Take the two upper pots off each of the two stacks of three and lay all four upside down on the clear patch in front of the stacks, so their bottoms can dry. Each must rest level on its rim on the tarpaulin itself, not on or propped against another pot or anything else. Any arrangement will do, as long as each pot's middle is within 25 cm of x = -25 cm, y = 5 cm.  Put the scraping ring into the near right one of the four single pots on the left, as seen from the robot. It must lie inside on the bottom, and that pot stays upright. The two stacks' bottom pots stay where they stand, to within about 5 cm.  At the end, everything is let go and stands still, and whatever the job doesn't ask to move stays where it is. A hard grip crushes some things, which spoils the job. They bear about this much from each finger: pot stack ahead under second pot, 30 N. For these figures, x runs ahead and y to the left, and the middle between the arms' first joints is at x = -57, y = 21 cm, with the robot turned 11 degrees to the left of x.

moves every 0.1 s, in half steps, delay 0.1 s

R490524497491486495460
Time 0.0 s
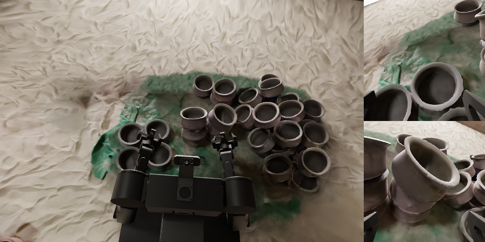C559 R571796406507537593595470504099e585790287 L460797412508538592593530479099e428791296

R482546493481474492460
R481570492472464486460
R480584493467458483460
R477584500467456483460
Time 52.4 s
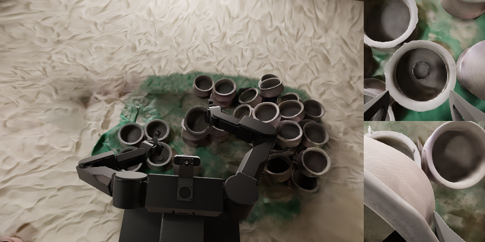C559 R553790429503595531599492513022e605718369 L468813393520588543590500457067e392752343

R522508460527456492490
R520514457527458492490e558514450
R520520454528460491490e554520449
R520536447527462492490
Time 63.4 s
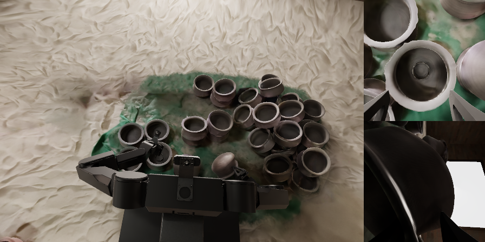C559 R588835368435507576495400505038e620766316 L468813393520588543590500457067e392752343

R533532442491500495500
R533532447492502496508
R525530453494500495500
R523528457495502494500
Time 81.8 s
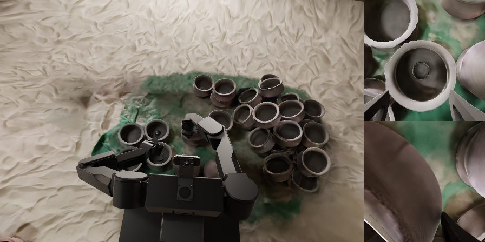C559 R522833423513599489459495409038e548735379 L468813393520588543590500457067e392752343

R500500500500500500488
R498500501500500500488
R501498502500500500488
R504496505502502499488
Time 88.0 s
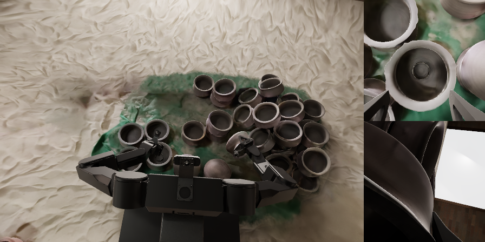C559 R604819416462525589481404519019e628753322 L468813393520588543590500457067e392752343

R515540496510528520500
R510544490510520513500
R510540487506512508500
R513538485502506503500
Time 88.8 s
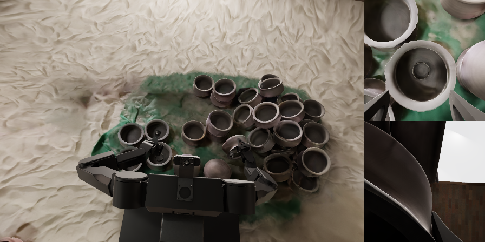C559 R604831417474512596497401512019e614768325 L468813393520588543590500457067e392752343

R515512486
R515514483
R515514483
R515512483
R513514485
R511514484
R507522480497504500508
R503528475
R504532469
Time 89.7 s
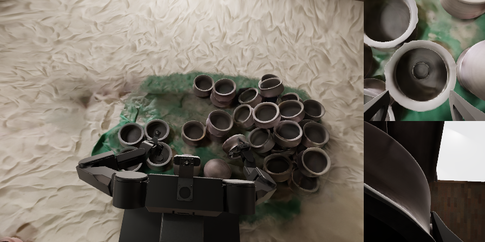C559 R604831418475511596497401510019e613768325 L468813393520588543590500457067e392752343

R501540462494502499500
R507542447493500500500
R513544435490500500500
R513548425489500499500
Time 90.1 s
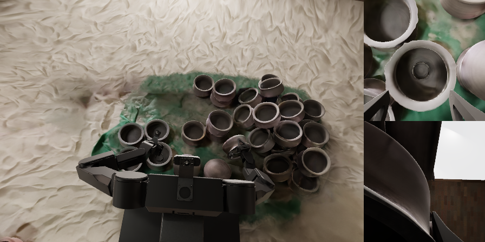C559 R604831416476507597498400507019e612770324 L468813393520588543590500457067e392752343

R507548421489498499500
R507546424489498499500
R510548421487500500500
R511550423486500498500
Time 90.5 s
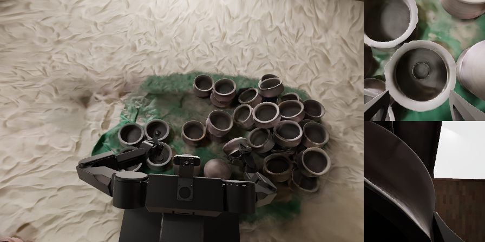C559 R606831410476506597498400506021e613770320 L468813393520588543590500457067e392752343

R509548427486498498508
R510548431486498498500
R514548429486498498500
R514548429486498498508
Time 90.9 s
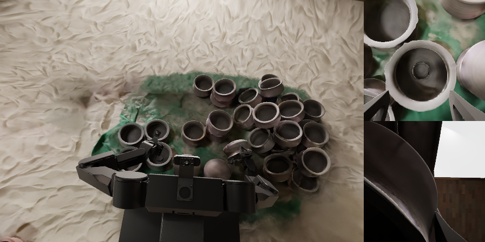C559 R606832406477506597498400505024e614770317 L468813393520588543590500457067e392752343

R513548425485498497500
R514550423485500497500
R513552422485498497500
R515554421485498497500
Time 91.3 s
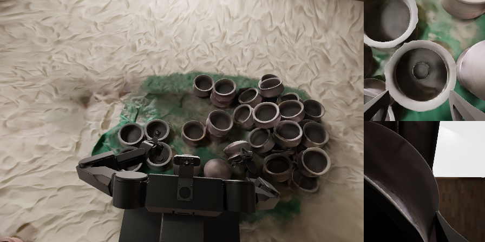C559 R607832402477504597499400504026e615770314 L468813393520588543590500457067e392752343

R518556418482498496508
R518556418482500496500
R516558419482500496500
R516558422482500496500
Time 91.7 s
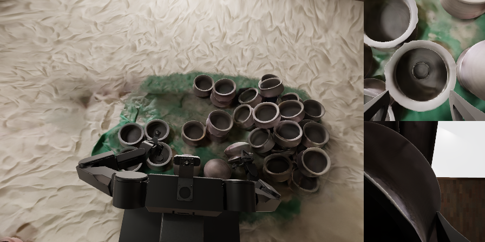C559 R608832398476503597499400503028e616770312 L468813393520588543590500457067e392752343

R515558425479498496508
R517558424479498496500
R517558421479500496500
R515558428481500495500
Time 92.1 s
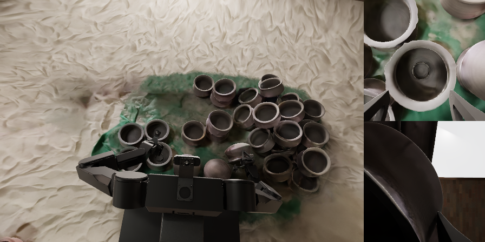C559 R609832395476503597499400503030e617770310 L468813393520588543590500457067e392752343

R510558431481498495508
R512556437479500496500
R512556437480500497500
R509556440482498496500
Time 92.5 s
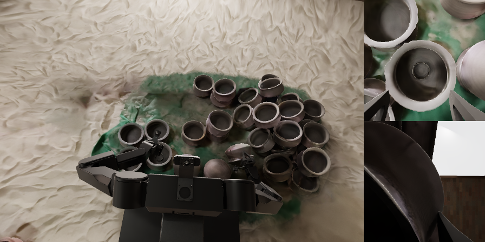C559 R609832394477503597499400503031e617770309 L468813393520588543590500457067e392752343

R508556441482498496500
R506556442482498496500
R507556444482500496500
R507556444482500496500
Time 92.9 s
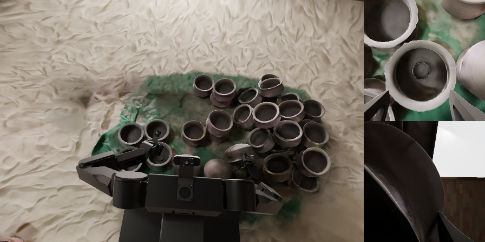C559 R609832393476503597499400503031e618770309 L468813393520588543590500457067e392752343

R510556437482500496500
R512556430482500496500
R511558423482500496500
R513558422480500497508
R515558421480500497500
R513556419479498496500
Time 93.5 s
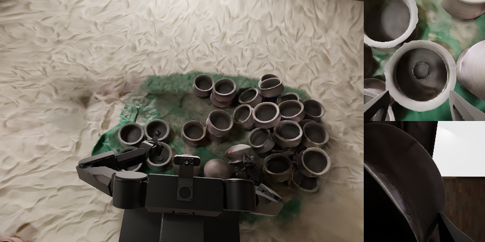C559 R610832391477503597499400503033e618770307 L468813393520588543590500457067e392752343

R513556422479498496500
R514554423480498497508
R512554427482498496500
R514552429482500496500
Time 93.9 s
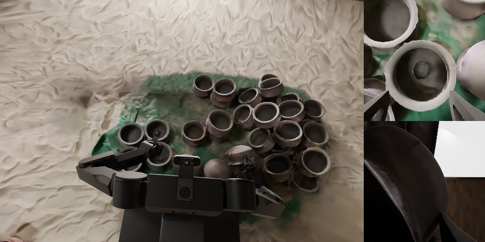C559 R610833386476503597499400503035e618770305 L468813393520588543590500457067e392752343

R515550431482500496500
R515550431482500496508
R514548436482500496500
R512546443482500496500
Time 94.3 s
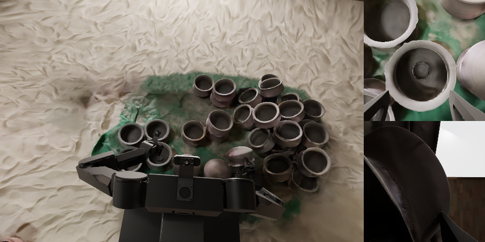C559 R611834383476504597499400504037e618770303 L468813393520588543590500457067e392752343

R510544447483500498500
R507542450483498498500
R508542451485498497500
R507542450485498497508
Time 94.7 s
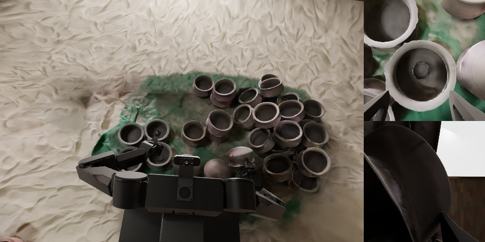C559 R612835383476505597499400504038e619770303 L468813393520588543590500457067e392752343

R508542451485500497500
R508542451483500498500
R506542452483500498500
R502540453485498497500
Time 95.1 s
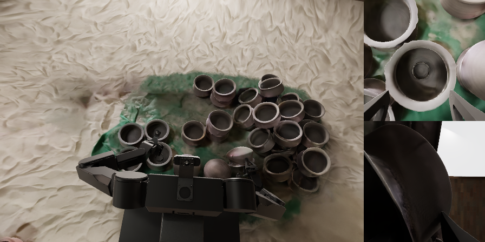C559 R613835382477505597498400505038e619770303 L468813393520588543590500457067e392752343

R497540454486498498500
R499540453486498498500
R500538444486498498500
R503538435486498498500
R505540425486496498500
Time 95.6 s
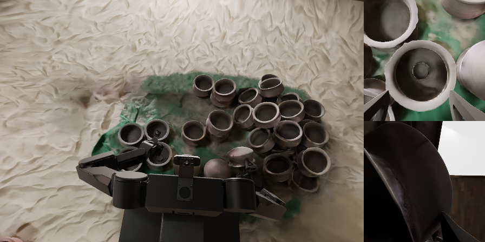C559 R613835382478505597498400505039e619770302 L468813393520588543590500457067e392752343

R511540423486498498500
R516540429486500498500
R517538434488500497508
R515538438488500497500
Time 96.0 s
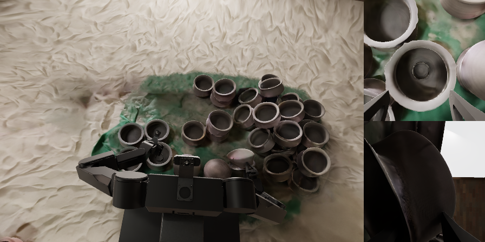C559 R613837375475507597498400507040e619770299 L468813393520588543590500457067e392752343

R512536443489502499500
R506530452492502499500
R506528452492500499500
R508530451492500499500
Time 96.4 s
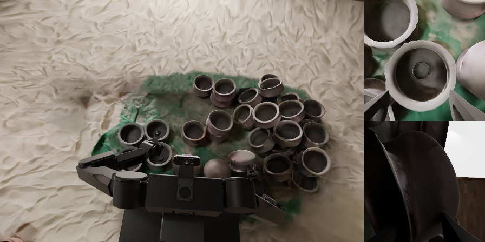C559 R614839371476508597498400508041e618771298 L468813393520588543590500457067e392752343

R507532450490500500500
R508530451489502499500
R504528456490500497500
R501522462492498499500
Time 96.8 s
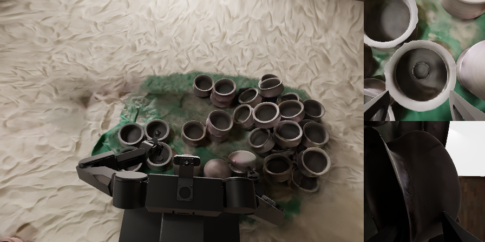C559 R615841369476508597498400508041e617772297 L468813393520588543590500457067e392752343

R502522466492500499500
R500522467492500499500
R499522466492500499500
R501518472493500500508
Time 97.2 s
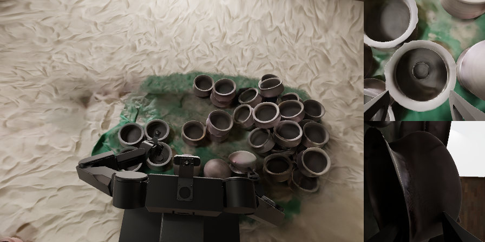C559 R616842368477510597497400509042e617772297 L468813393520588543590500457067e392752343

R499508486
hold
R496494508
R496494508
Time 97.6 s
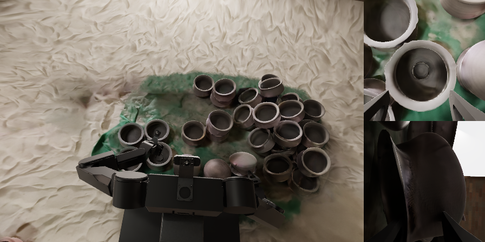C559 R616844364477513596497401513041e617772295 L468813393520588543590500457067e392752343

R496494508
R498494507
R499496506
R500498503
hold
R500498503
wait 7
R502500499500500500540
R504502495500500500540
R507504492500500503540
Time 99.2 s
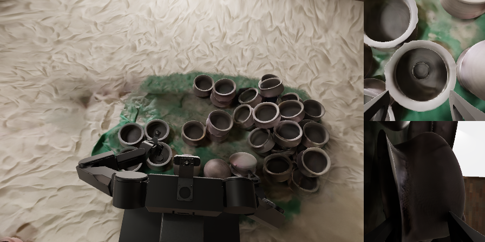C559 R616844364476513596497401513064e617772295 L468813393520588543590500457067e392752343

R508506491500502503526
R511508491500504500514
R510506490
R510506490501504502500
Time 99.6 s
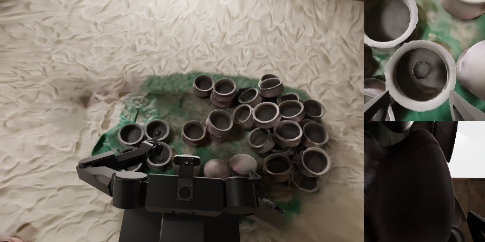C559 R616845362474513596499401514099e616773295 L468813393520588543590500457067e392752343

R514506489
R516506488
R517506487498506501500
R525506490495516529500
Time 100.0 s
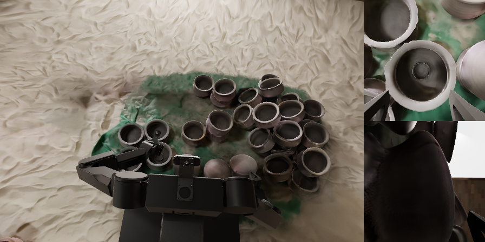C559 R616846361474513596501401513099e615774294 L468813393520588543590500457067e392752343

R537506489491526555500
R530504487495530562500
R523508485494530568500
R526518485487524565500
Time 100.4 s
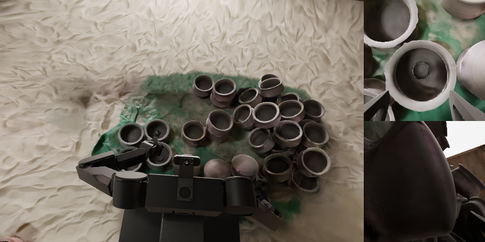C559 R624849361488512599541410516099e615773291 L468813393520588543590500457067e392752343

R522524486482516565500
R527528489476512557500
R530534490470506553500
R527538492466504544500
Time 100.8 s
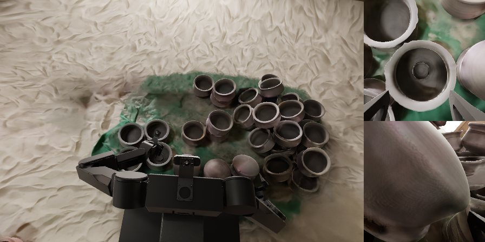C559 R627856359491525596580445522100e618771290 L468813393520588543590500457067e392752343

R530538502463504534500
R526532505463504524500
R528530506463502514500
R514510502483504511500
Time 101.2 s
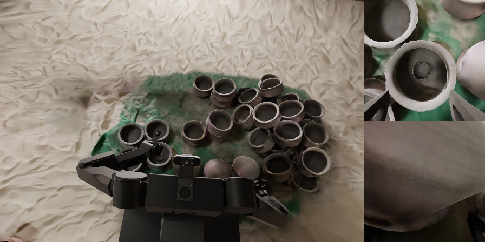C559 R629866356483551584591476533100e621768294 L468813393520588543590500457067e392752343

R504496499499508506500
R487496483501510512500
R475496474501510517500
R469500466499510518500
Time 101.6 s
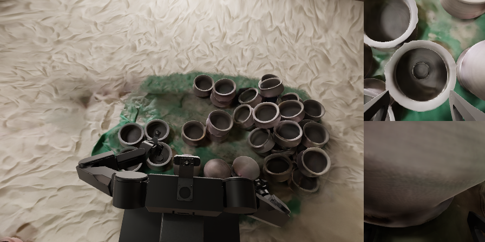C559 R629867354484554582594483530100e622767294 L468813393520588543590500457067e392752343

R469502466498510517500
R469502473498510517500
R469500483499508516500
R474506480499506511500
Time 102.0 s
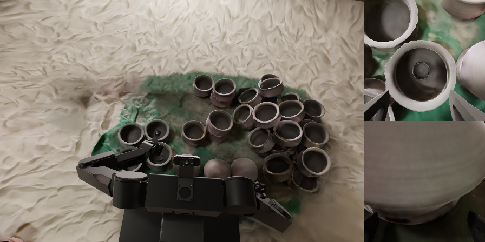C559 R624867351483553583597494524100e622767289 L468813393520588543590500457067e392752343

R479508476497506510500
R486508478498506507500
R487508483
R488508484
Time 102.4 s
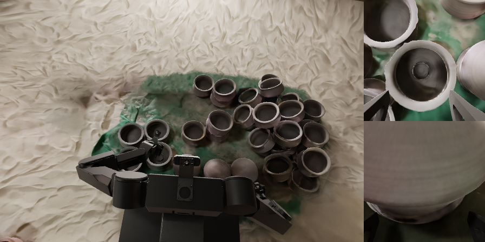C559 R622867350483553583598498521100e622767288 L468813393520588543590500457067e392752343

R491508485
R491508485
R495508486
R498504494
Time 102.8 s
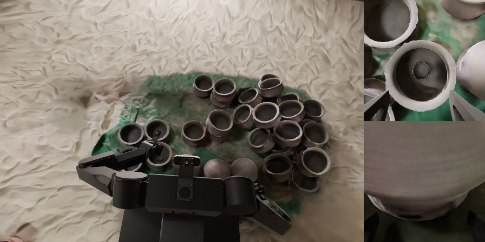C559 R621868348483553583598499521100e621768287 L468813393520588543590500457067e392752343

hold
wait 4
R494500505498504501500
R489498509500508500500
R480492513503508500500
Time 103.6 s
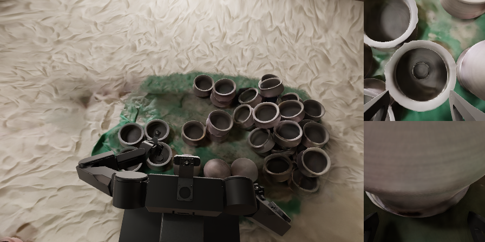C559 R621868348485554583598500518100e621768286 L468813393520588543590500457067e392752343

R473492518501510502500
R475490520502510503500
R475490520502508503500
R482486519504504502500
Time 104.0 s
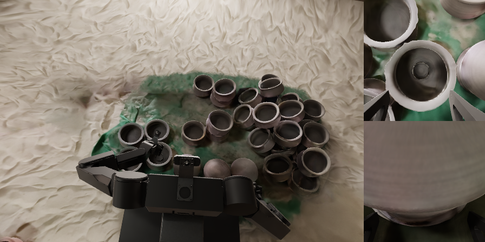C559 R618868350492554584600499510100e620768283 L468813393520588543590500457067e392752343

R487478520506502501500
R496476518
R496474518506498501500
R495472524508498501500
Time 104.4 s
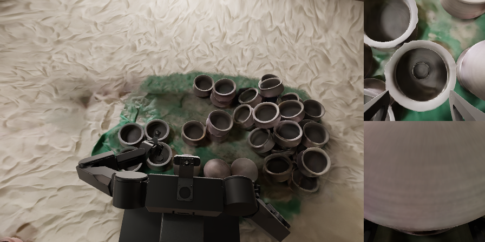C559 R616866352495554584600499506100e619768281 L468813393520588543590500457067e392752343

R498472530508498501500
R495472536508496501500
R497472542510496500500
R495470549511496501500
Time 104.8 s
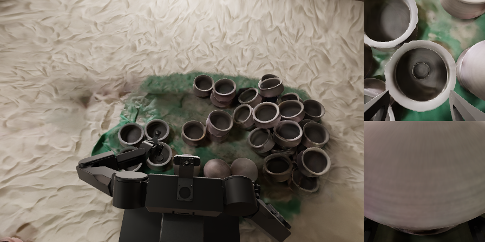C559 R616865352495554584600500506100e620768280 L468813393520588543590500457067e392752343

R496470556511496501500
R496472564511494501500
R495472572511494501500
R495470572512494499500
R496466571512494499500
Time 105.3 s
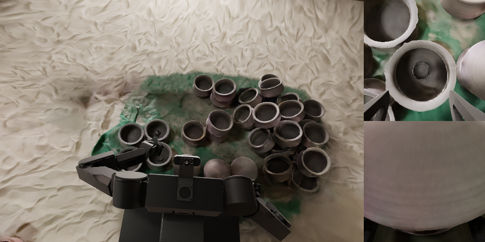C559 R616865354493554584600500508100e620768282 L468813393520588543590500457067e392752343

R496470564510492500500
R495474562510492500500
R495476562510492500500
R494474565510492500500
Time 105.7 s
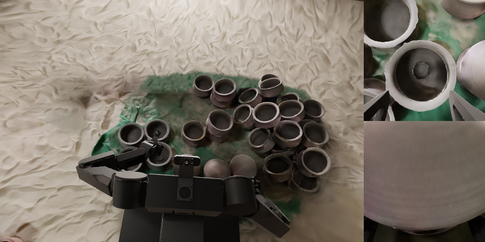C559 R616865358491553584599501510100e620768285 L468813393520588543590500457067e392752343

R497472565509492498500
R496468566510492500500
R496470564510494500500
R495472562510494500500
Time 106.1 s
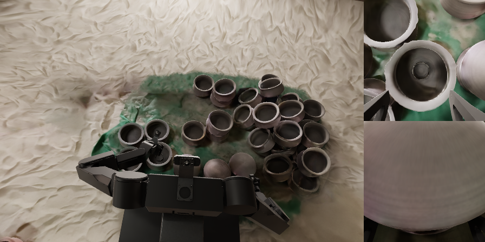C559 R616864362489553584599501513100e620769287 L468813393520588543590500457067e392752343

R495470562512492499500
R496470564512492499500
R493470563510494500500
R492472565510494500500
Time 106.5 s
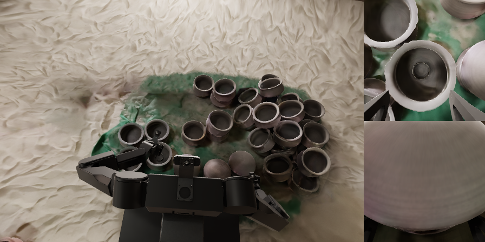C559 R616864366487553584599500516100e620769291 L468813393520588543590500457067e392752343

R490474563510492500500
R489474564510492500500
R486474561508494501500
R484476561508494501500
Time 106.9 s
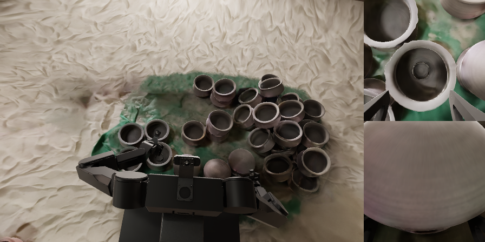C559 R617864369485553583598500518100e620769294 L468813393520588543590500457067e392752343

R482476562511492501500
R480476566511492501500
R482476565510492503500
R479474561510492503500
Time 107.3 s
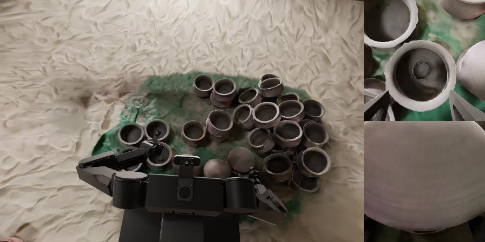C559 R616864373483553583598500521101e620769297 L468813393520588543590500457067e392752343

R479474561508492501500
R476474561508492501500
R476474561510492503500
R475474562510492503500
